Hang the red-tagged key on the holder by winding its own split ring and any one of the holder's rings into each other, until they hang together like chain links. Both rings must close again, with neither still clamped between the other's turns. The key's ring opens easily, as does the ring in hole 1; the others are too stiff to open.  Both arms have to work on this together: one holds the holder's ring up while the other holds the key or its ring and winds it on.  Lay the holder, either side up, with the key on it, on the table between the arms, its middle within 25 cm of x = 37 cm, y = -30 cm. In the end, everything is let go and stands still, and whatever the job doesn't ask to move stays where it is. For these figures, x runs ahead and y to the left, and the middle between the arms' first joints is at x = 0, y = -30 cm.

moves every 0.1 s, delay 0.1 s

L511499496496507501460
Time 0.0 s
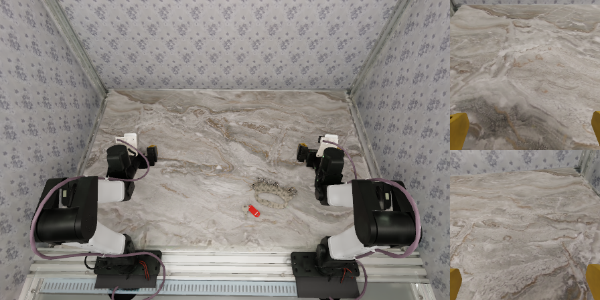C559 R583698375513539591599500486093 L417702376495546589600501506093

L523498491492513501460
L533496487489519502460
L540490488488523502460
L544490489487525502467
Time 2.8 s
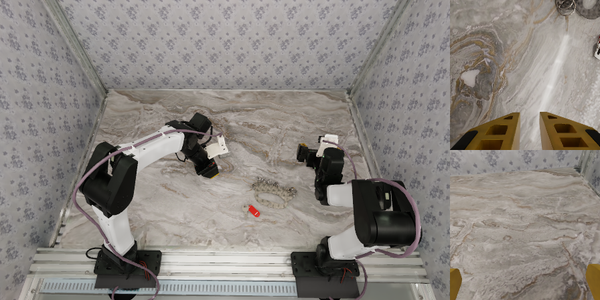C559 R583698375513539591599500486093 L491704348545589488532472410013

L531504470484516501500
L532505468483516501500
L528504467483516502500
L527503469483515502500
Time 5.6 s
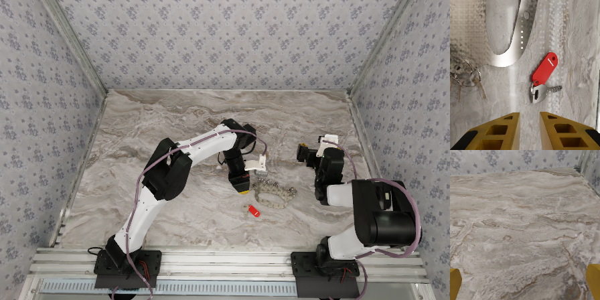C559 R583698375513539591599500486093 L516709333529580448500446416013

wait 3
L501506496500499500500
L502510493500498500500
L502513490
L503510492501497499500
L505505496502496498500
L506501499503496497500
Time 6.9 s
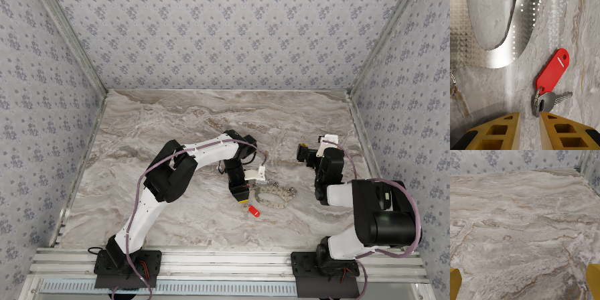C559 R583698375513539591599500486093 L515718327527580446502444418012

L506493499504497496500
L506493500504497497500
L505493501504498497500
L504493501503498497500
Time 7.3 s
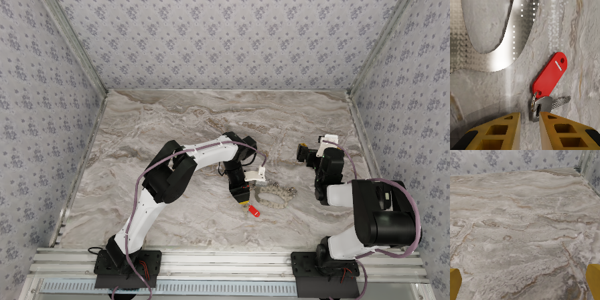C559 R583698375513539591599500486093 L516718327529580447503444417012

L503493501503498497500
L503492502503498497500
L503493502503498498500
L503493502503499498500
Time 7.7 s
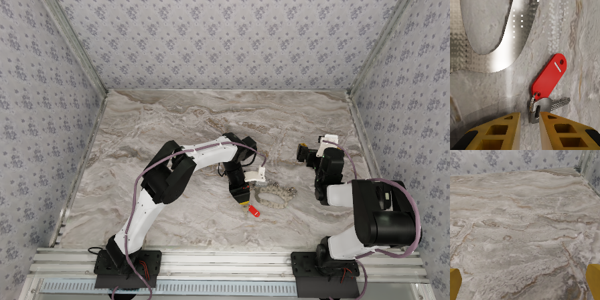C559 R583698375513539591599500486093 L516718326530580448503444417012

L502493503
L500495502
L499498502
hold
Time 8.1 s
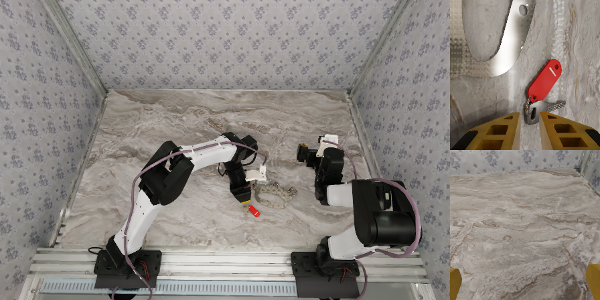C559 R583698375513539591599500486093 L517716327532580450503446416012

L498501501
L498501501
L498501501
L498501501
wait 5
L500503498
L501506497
L501508497
L502510497
L503509498
L504507498
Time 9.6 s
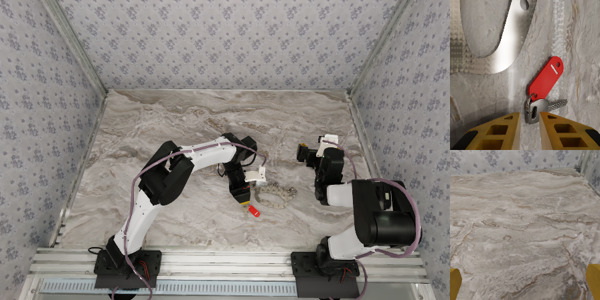C559 R583698375513539591599500486093 L517717326531580450504446416012

L504506498
L504506498
L503505498
L503505498
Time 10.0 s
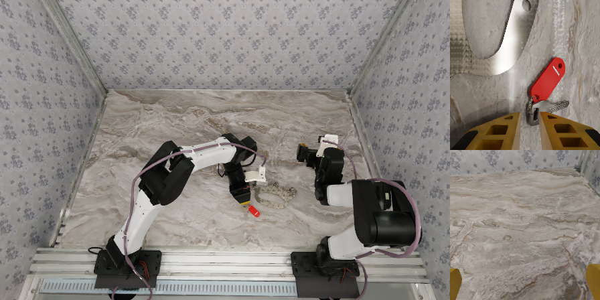C559 R583698375513539591599500486093 L517717326532581450504446416012

L502505498
L501505499
L500504499
L500504500
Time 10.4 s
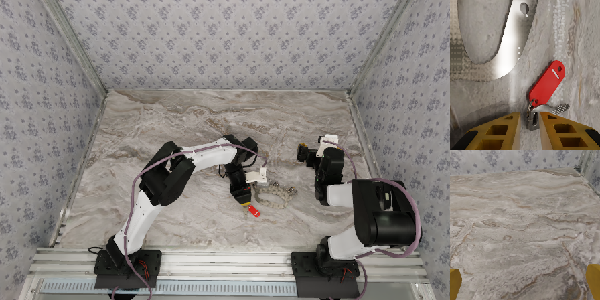C559 R583698375513539591599500486093 L518718326532581450503447415012

L500503500
L499503499
L499503499
L499503499
L499503499
L499503500
L499503499
L499503500
L500502500
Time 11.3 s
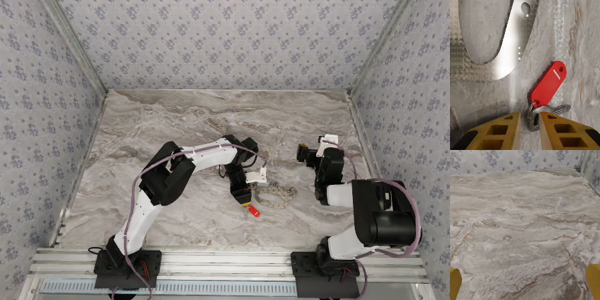C559 R583698375513539591599500486093 L518718326532581450503447415012

hold
L500502500499500501488
L500502500499500501488
hold
hold
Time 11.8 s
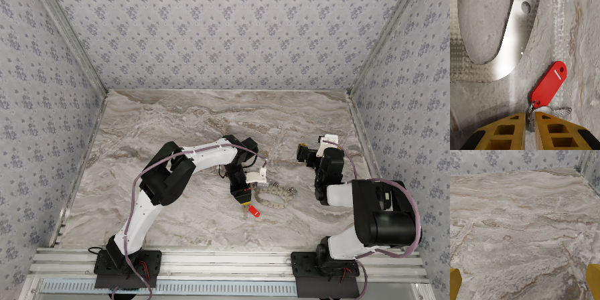C559 R583698375513539591599500486093 L518718326532580450503446416005

hold
hold
hold
hold
hold
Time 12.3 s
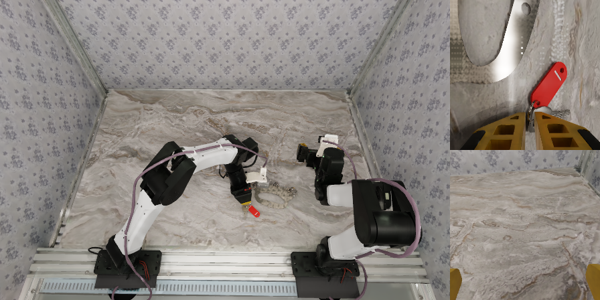C559 R583698375513539591599500486093 L518718326532580450503446416005

L499500500
L499499500
L499498500
L499497500
L499497500
L499497500
L499497500
L499497500
L499497500
L499497500
L499497500
L500497500
L500497500
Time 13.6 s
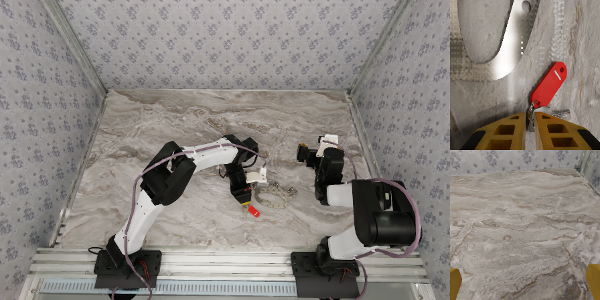C559 R583698375513539591599500486093 L518718326531580449504446416005

L501497501
L501497500
L501497500
L501497500
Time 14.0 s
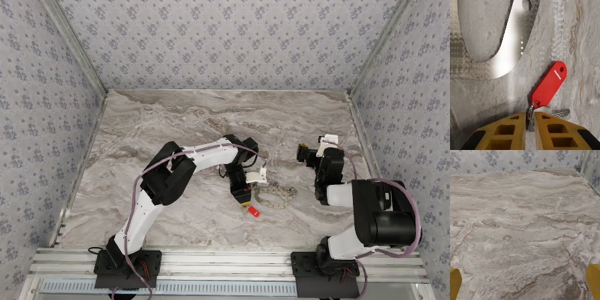C559 R583698375513539591599500486093 L517718326531581449504446416004

L501497500
L501497500
L501497500
L501498500
L501498500
L501498500
L501498500
L501498500
L501498500
L501498500
L501498500
L501498500
L500497500505499504497
L499495499509499509497
L498494499514498514497
L497493500516498517497
L495492503518497519497
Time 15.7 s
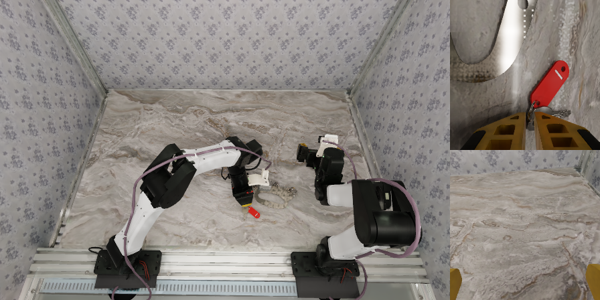C559 R583698375513539591599500486093 L518718324524586455508452412004

L494491506518496519497
L493492507514496514497
L492492507509497509497
L492493508506497505497
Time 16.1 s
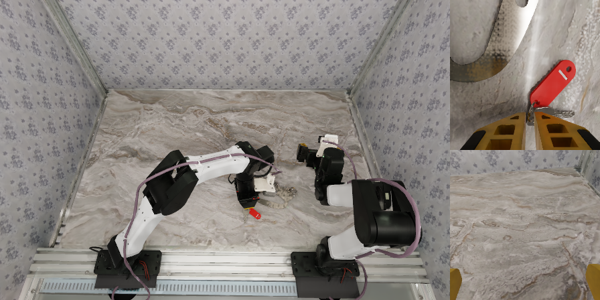C559 R583698375513539591599500486093 L518718323511594468514466407004

L495493508504498503497
L497493507503499502497
L497493506503499501497
L498494505
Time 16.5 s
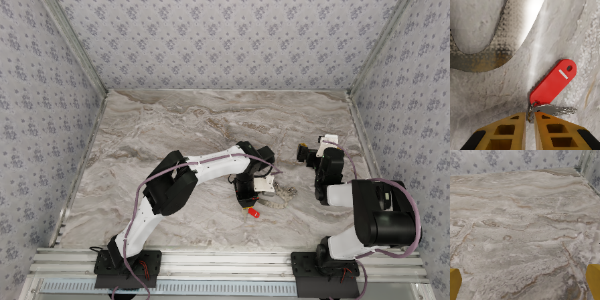C559 R583698375513539591599500486093 L517717324508595470517469406004

L498496503
L499498501
hold
hold
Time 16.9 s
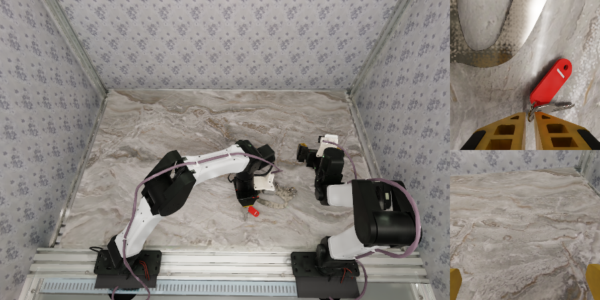C559 R583698375513539591599500486093 L516716325508596472517471406004

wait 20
L497500498505499505498
L493500497510498511498
L489500497514496516498
L487498495517496518498
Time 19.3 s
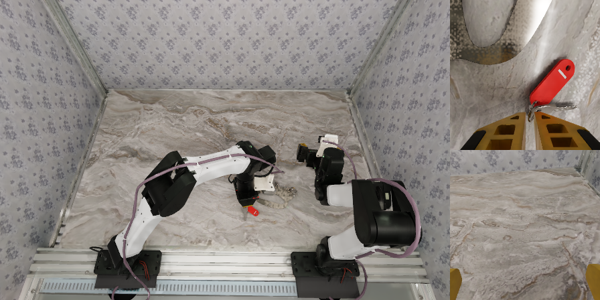C559 R583698375513539591599500486093 L516716325504597476520476405004

L485496497518495519498
L483495501520495520498
L482494503520494520498
L483493503521495521498
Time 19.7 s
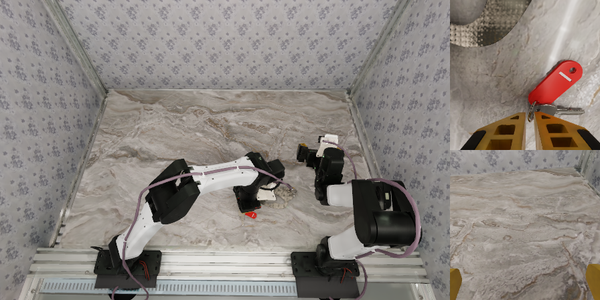C559 R583698375513539591599500486093 L513717322488599490525493403004

L482496503521495521498
L480500502520496523498
L476506502519496524498
L476509503517497524498
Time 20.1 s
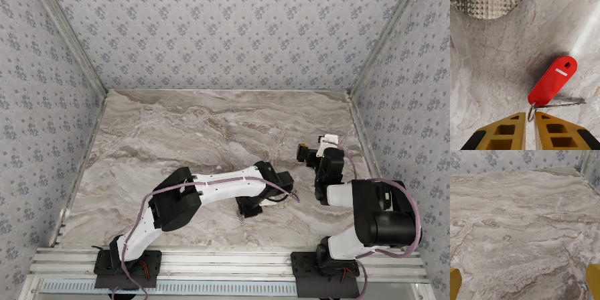C559 R583698375513539591599500486093 L511713320475596507528514405004

L477509503515497521498
L480507504514498519498
L482506503513498518498
L483506503513499518498
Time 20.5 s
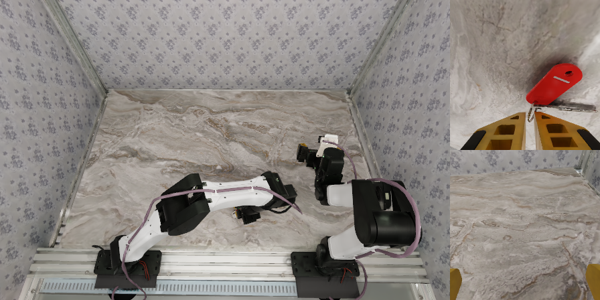C559 R583698375513539591599500486093 L507715320461590517528529408004

L484507502512500517498
L485505503509500514498
L488503504507501511498
L490503505505501509498
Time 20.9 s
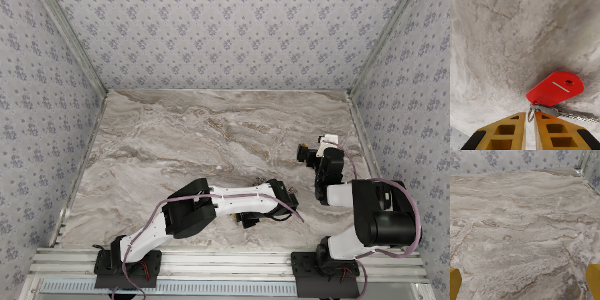C559 R583698375513539591599500486093 L504716319453585523526538412004

L491503504504501509498
L492503504503502509498
L492504504503502509498
L493504503502502507498
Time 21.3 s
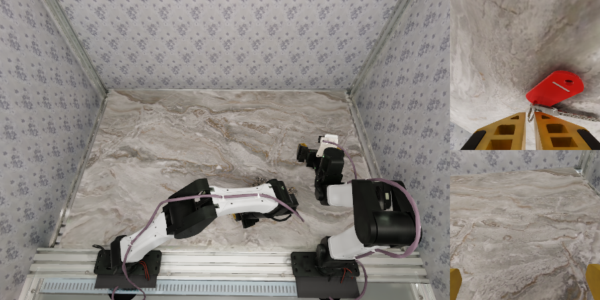C559 R583698375513539591599500486093 L504716320451584525526541413004

L494502501501501505498
L498502500
hold
L501502499
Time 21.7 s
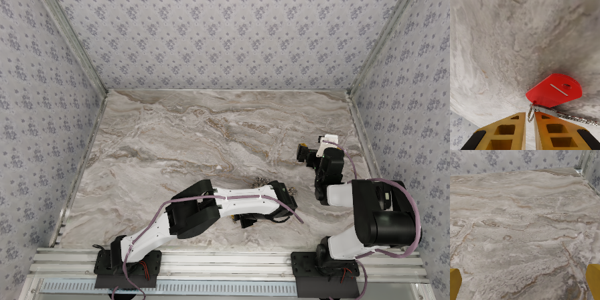C559 R583698375513539591599500486093 L502716320447580527522544413004

L501502499
L501502499
L501502499
L501502499
L501502499
L501502499
L501502499
L501502499
L501502499
L501502499
L501501499
L501502499
L501502499
L501501499
L501502499500500499514
L501501499500500499509
L501501500500500500505
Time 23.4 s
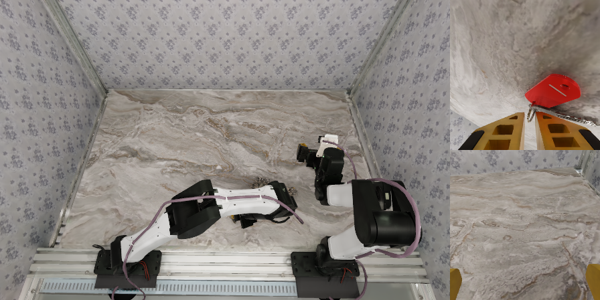C559 R583698375513539591599500486093 L502716320447580527523544413010

hold
L497498501
L498497501
L498497500
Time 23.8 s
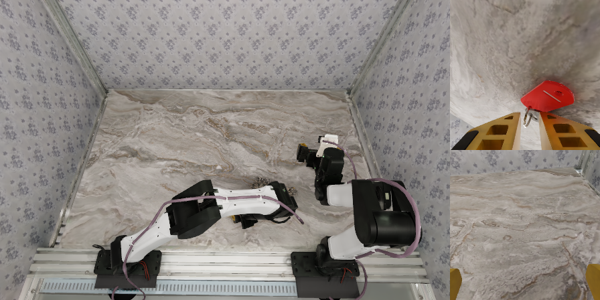C559 R583698375513539591599500486093 L503717320448581526523543413012

L500494500
L502491498
L502489498502502493500
L500488497503503486500
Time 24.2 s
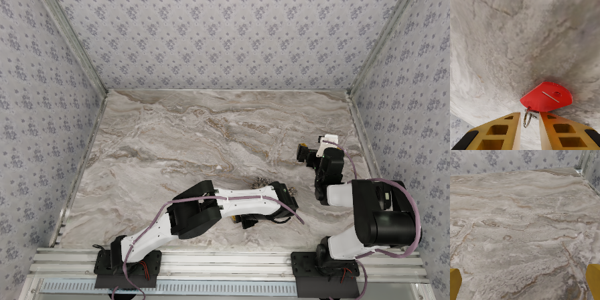C559 R583698375513539591599500486093 L503717320447581526523543413012

L499487498504503478500
L508487502504504470500
L516487504505504465500
L520487506505505463500
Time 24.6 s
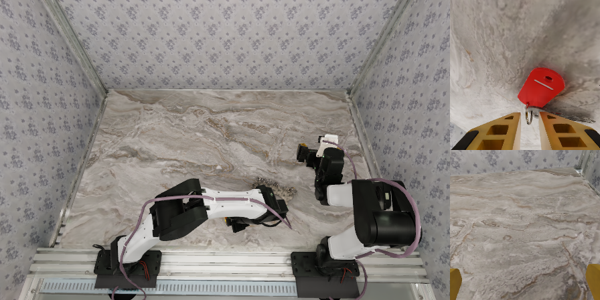C559 R583698375513539591599500486093 L497716317456585528526542413012

L521489507505505463500
L522489508505506463500
L523489509506505463500
L523487511506505462500
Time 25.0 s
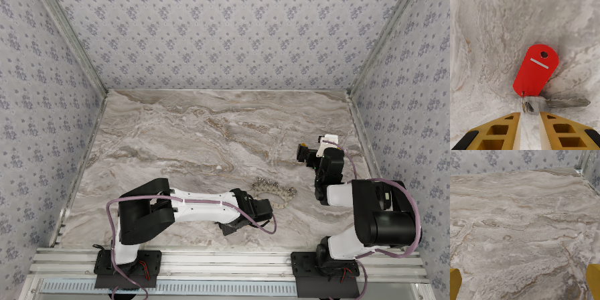C559 R583698375513539591599500486093 L495717315480593532532537413012

L525485512506505462500
L525484512507505461500
L527482512507505461500
L527481512508505460500
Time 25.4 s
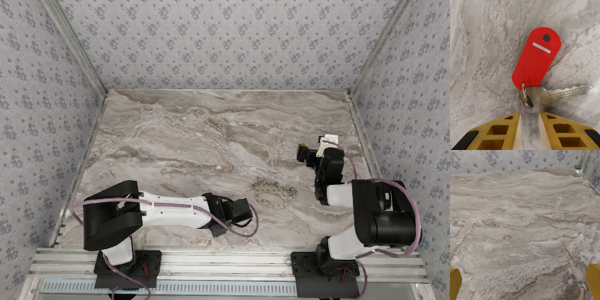C559 R583698375513539591599500486093 L492718315504594534538530412012

L529479512508505460500
L527479512508505460500
L526480512508506461500
L525480512508506461500
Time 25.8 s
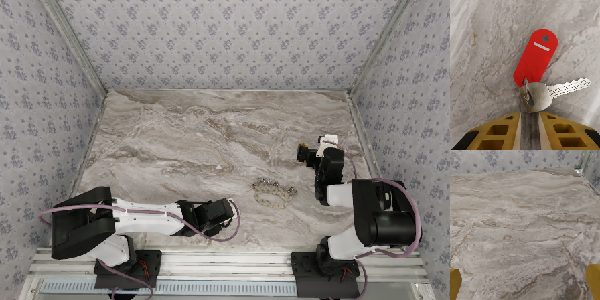C559 R583698375513539591599500486093 L492719315531588537543522412012

L523481510508506462500
L519482508508506463500
L500500500500500500500
L500500500500500500500
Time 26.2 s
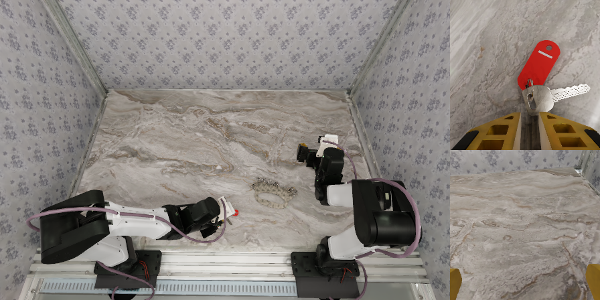C559 R583698375513539591599500486093 L494719316546580538545515412012

hold
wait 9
L499498500501500496500
L500495500502500493500
L500492500502500490500
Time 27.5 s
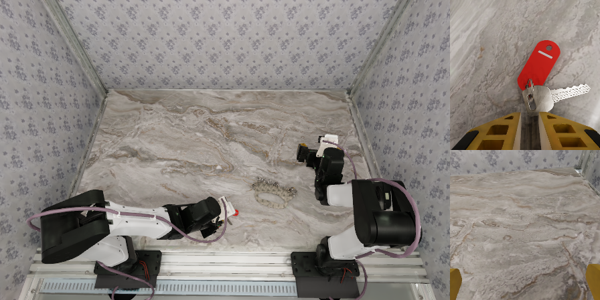C559 R583698375513539591599500486093 L494719316546580538545515412012

L500490500502500489500
L501488501502501488500
L504486501502501486500
L506486502502501485500
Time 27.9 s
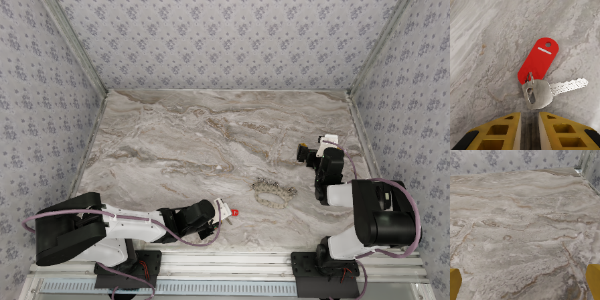C559 R583698375513539591599500486093 L493718316552576539546514412012

L507486503503501484500
L508487503503501483500
L508487504503501483500
L509487504503501483500
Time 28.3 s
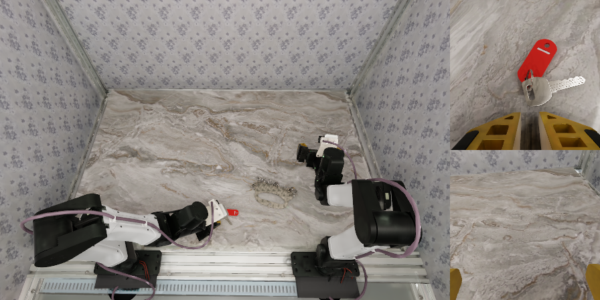C559 R583698375513539591599500486093 L492718315559570540547511412012

L510487504503501483500
L510487504503501483500
L509487504503501483500
L508487504504501483500
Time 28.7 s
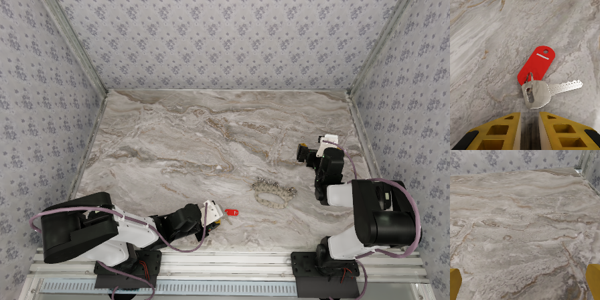C559 R583698375513539591599500486093 L493718315566562541548507412012

L508487504504501483500
L507488504504501484500
L507488503503501484500
L506488503503501487500
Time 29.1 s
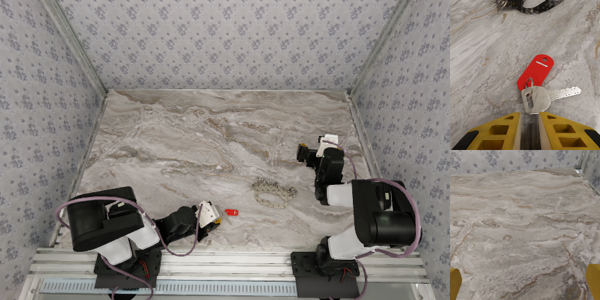C559 R583698375513539591599500486093 L494718316574552543548504413012

L505488503502501491500
L504488502501501494500
L504488502501501495500
L504489502501501495500
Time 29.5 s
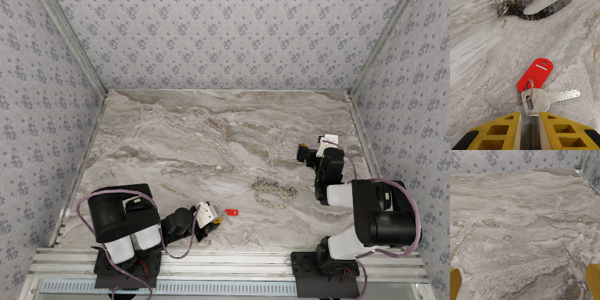C559 R583698375513539591599500486093 L494718316576549543548502413012

L504489502501501495500
L504489502501501495500
L504489502502501495500
L504489503502500495500
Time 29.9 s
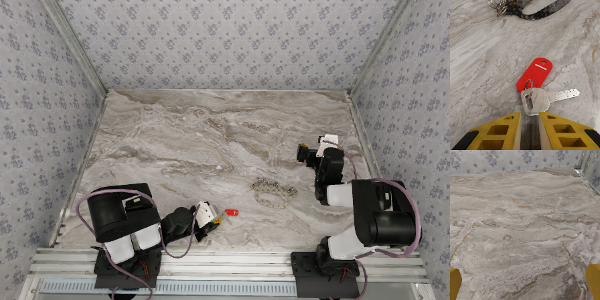C559 R583698375513539591599500486093 L494718316577549542548501412012

L505489503503500496500
L505489504503500496500
L505490504503500496500
L504492503502500497500
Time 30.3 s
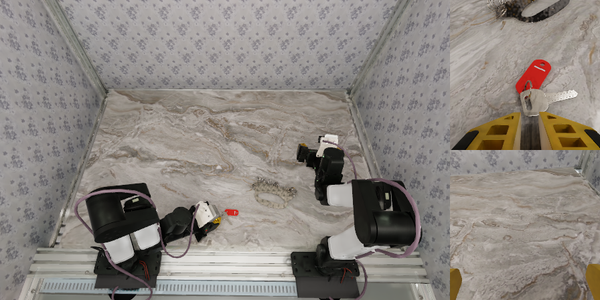C559 R583698375513539591599500486093 L494717316578547542547500412012

L503494502
L502497502
L502498502
L502499501
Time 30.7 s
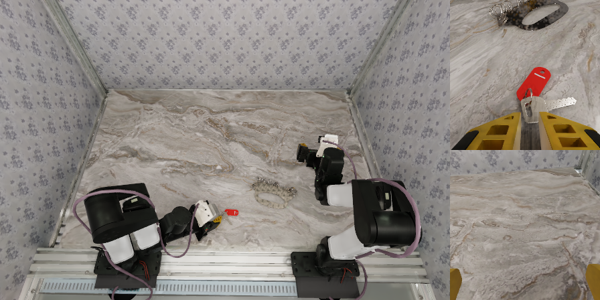C559 R583698375513539591599500486093 L495716316578545542547500412012

hold
hold
hold
hold
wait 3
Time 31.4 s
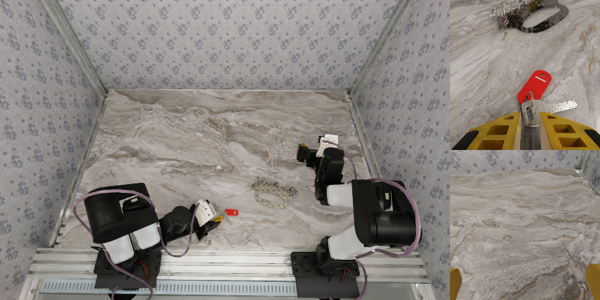C559 R583698375513539591599500486093 L495715317579545543548500412011

hold
L501502500
L503503502
L504504502
L505506502
L504509502
L503510502
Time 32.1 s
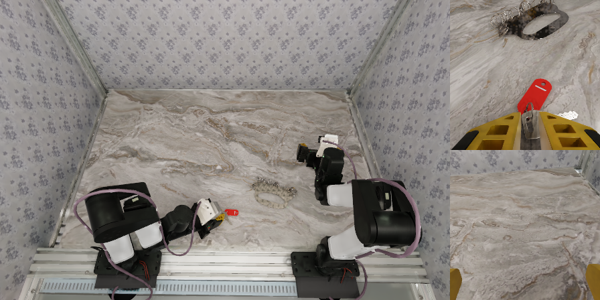C559 R583698375513539591599500486093 L497714318579543543548500412011

L503510502
L503510502
L502508501
L501505501
